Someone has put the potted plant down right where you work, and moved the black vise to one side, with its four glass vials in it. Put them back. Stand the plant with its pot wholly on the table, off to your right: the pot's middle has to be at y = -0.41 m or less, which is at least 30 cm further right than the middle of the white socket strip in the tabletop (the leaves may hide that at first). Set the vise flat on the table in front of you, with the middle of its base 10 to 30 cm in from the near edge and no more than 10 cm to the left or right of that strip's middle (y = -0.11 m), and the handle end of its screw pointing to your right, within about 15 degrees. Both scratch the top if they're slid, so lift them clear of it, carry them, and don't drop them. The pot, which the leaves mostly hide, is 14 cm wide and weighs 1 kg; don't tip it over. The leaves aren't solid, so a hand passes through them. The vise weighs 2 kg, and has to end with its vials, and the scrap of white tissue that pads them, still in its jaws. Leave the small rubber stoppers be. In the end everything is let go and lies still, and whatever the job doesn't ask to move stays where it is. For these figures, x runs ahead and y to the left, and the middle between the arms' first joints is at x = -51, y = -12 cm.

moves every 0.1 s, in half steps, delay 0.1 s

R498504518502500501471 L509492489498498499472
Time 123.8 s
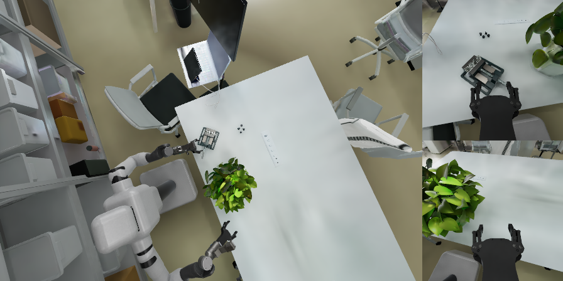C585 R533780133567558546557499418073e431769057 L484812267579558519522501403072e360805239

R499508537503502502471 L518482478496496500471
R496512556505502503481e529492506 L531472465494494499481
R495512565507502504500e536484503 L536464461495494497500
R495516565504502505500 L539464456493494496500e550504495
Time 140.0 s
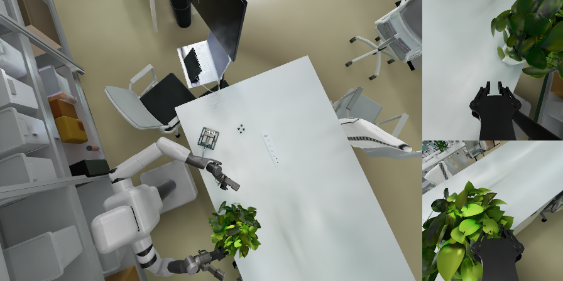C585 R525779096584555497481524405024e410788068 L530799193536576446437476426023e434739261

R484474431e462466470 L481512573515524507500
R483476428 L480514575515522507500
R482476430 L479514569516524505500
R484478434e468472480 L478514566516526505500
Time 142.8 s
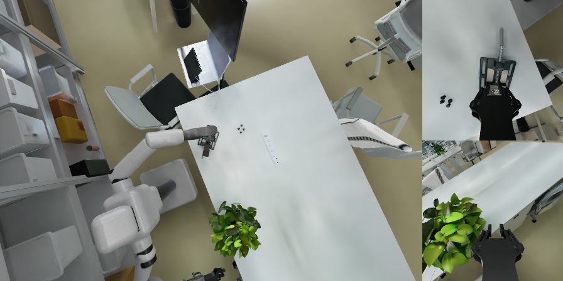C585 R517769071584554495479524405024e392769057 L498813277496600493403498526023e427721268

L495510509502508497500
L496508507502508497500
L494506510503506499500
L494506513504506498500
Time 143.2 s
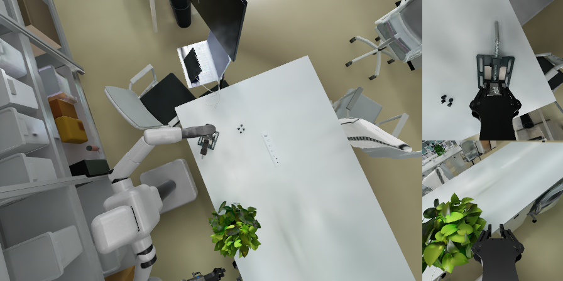C585 R517769071584554495479524405024e392769057 L497814280498600495405500531023e424722272

Re496488495 L497506512504506498500
Re496488495 L495506511504506498500e489512514
L499504506e494514510
L499506497
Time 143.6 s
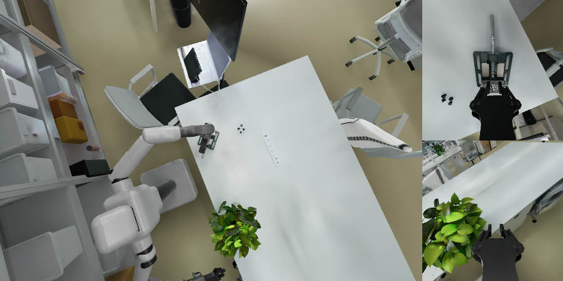C585 R517769071584554495479524405024e391768056 L496814283499600496406500535023e422722274

L502504497
L501504498
L501504498
L501504498
L501504498
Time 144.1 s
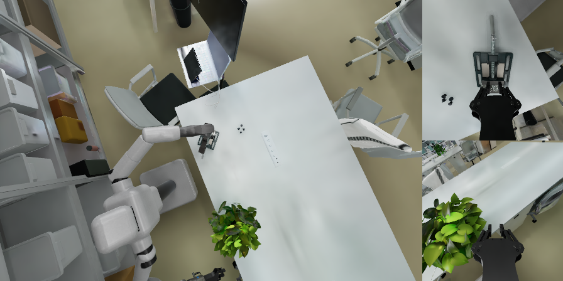C585 R517769071584554495479524405024e391767056 L496815283499600496406501535023e422723274

hold
hold
hold
hold
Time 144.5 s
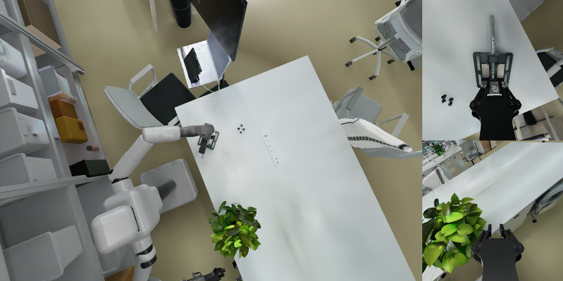C585 R517769071584554495479524405024e391767056 L496815282499600497406501535023e422723274

L502518501500500500519
L502532501500500500519
L502536497499500502512
L503528499
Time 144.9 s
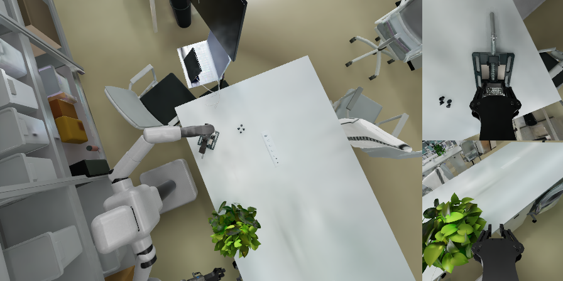C585 R517769071584554495479524405024e391767056 L496819283499600497406500535041e423725274

L504522500
L503518502
L502516501
L501516503
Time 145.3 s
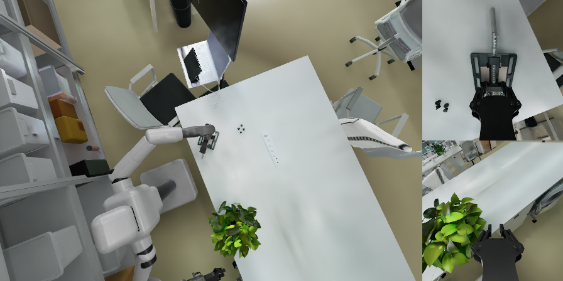C585 R517769071584554495479524405024e391767056 L497823283499600496406500534042e424729273

L502516501
L502516504
L502510504
L501504506
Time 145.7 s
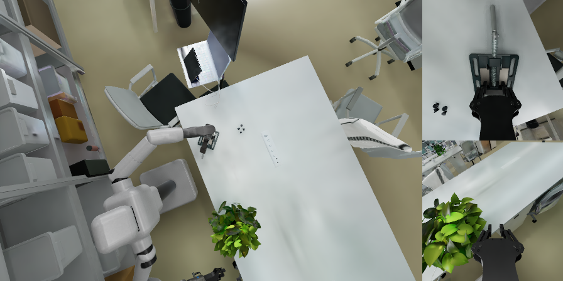C585 R517769071584554495479524405024e391767056 L497826283499600496406500535042e425730272

L500502504e494508506
hold
hold
hold
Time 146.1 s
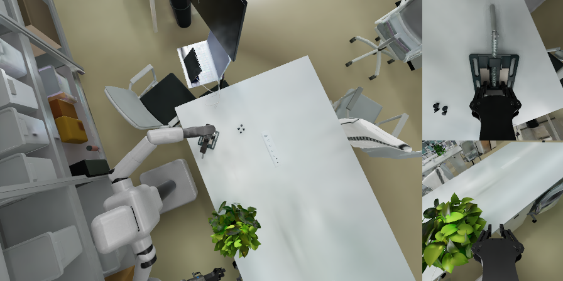C585 R517769071584554495479524405024e391767056 L497826283499600496406500535042e425732272

hold
hold
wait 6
L499502502502500501460
L499502502502500501460
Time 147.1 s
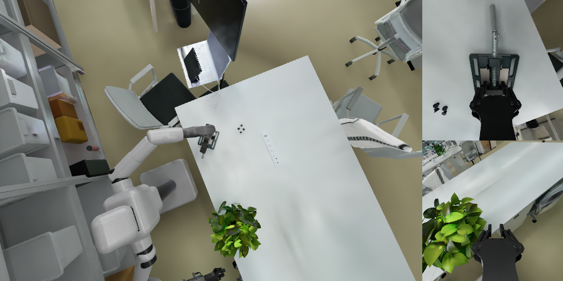C585 R517769071584554495479524405024e391767056 L497826283499600496406500535036e425731273

L499500502501500498471
L499500502501500498474
L499500502500500500474
L499500502500500500474
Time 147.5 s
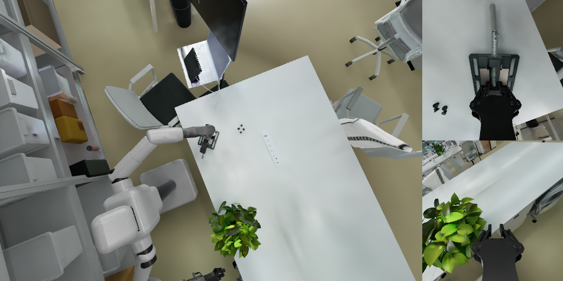C585 R517769071584554495479524405024e391767056 L497826283499600497406500535028e425731273

L499492502
L500482500
L502468501
L506454501
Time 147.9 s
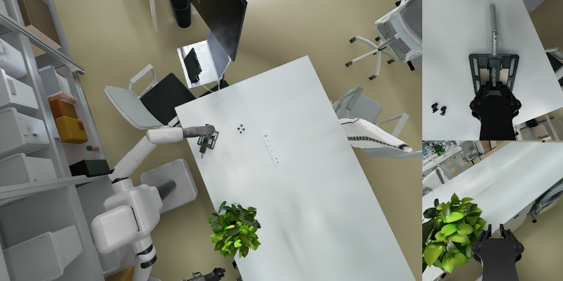C585 R517769071584554495479524405024e391767056 L496826284498600497406499535027e424731273

L514442499
L518436497
L518454494
L518470497
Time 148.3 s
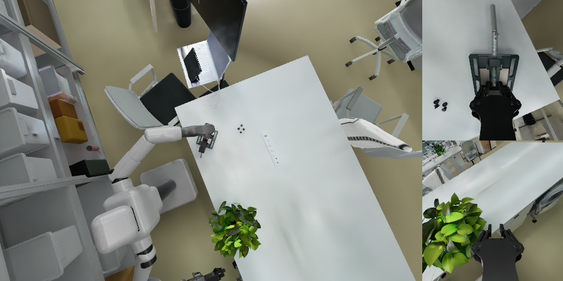C585 R517769071584554495479524405024e391767056 L495820284496600497406498535027e423728274

L517478496
L515480498
L515480495
L515480495
L514482497
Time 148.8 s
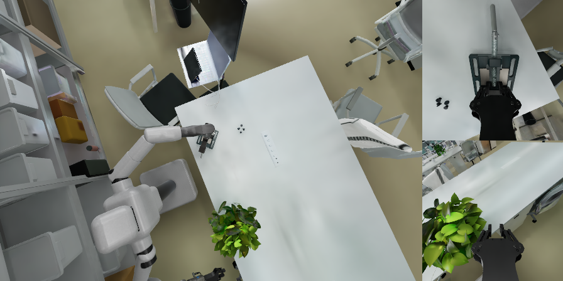C585 R517769071584554495479524405024e391767056 L496818284497600497406499535027e423727274

L507490500
L503496499
hold
hold
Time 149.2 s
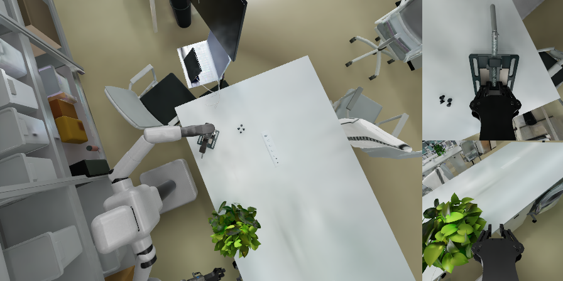C585 R517769071584554495479524405024e391767056 L497817284499600497406500535027e423726274

hold
L507500485500494500490
L513500468500486500490
L520498444499482502490
L526498431499480502490
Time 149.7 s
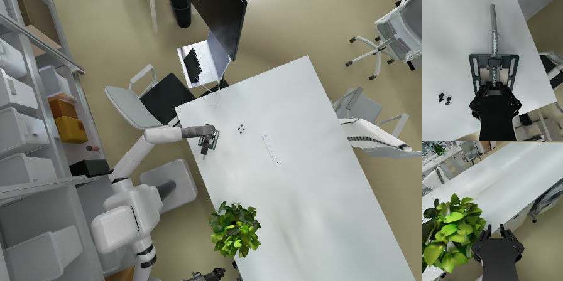C585 R517769071584554495479524405024e391767056 L498817280499600497404500527027e424726273

L527500430500480500490
L522502429500478500490
L524502430500476500490
L528500428498476499490
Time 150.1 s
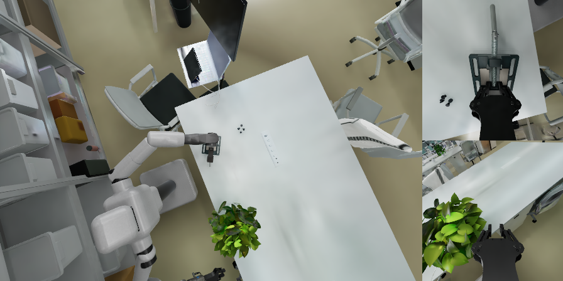C585 R517769071584554495479524405024e391767056 L503816267499600497400500510027e428726268

L527500425498478499490
L524504428499478502490
L524504430499476502490
L524504430500476500490e528500454
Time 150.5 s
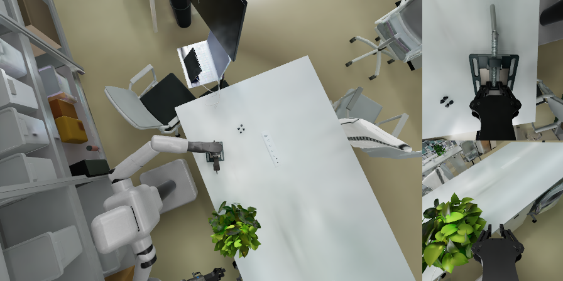C585 R517769071584554495479524405024e391767056 L509816254500600497400500492027e432726262

L524504430500476500490e527500453
L524502435502478501490
L525508445502478501490
L520516449500482500490
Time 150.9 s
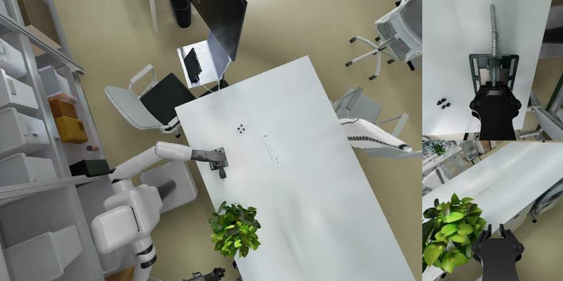C585 R517769071584554495479524405024e391767056 L514816240501600497403500474027e437726253

L513518456500486500490
L506524475500492500490
L504528490
L499528497499498502490
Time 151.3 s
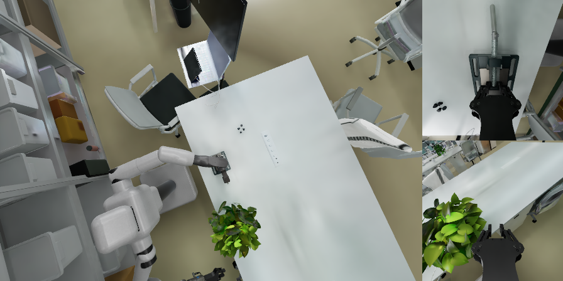C585 R517769071584554495479524405024e391767056 L517819233502600497406501466027e440730248

L500524496
L500522496
L500520496502498501490
L498518499
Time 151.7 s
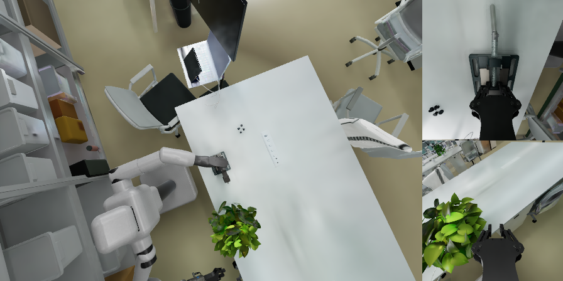C585 R517769071584554495479524405024e391767056 L517823232502600496406500465027e440733247

L498520499
L497516501
L497510501
L497506501
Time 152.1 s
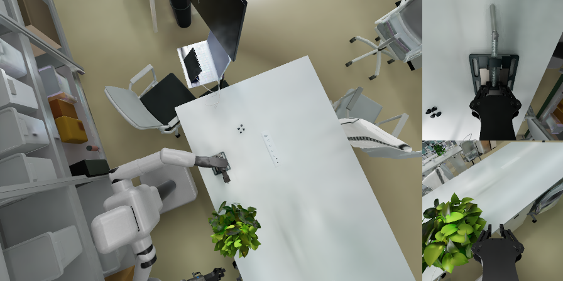C585 R517769071584554495479524405024e391767056 L517825232501600497407500464027e441734246

L497506501
L497506501
L498504499
hold
hold
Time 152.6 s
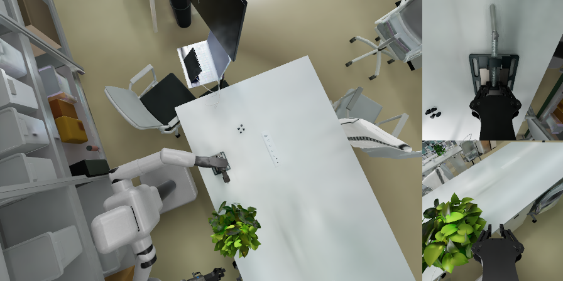C585 R517769071584554495479524405024e391767056 L517826232501600497406500465027e441734246

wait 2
L500502500500500500514
L500502500500500500514
L499500497500500500511
L494508494
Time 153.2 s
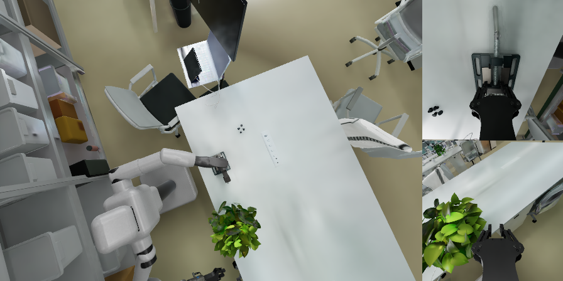C585 R517769071584554495479524405024e391767056 L518824233502600497407501464039e441734245

L494496494
L493482496
L495456497
L493438500
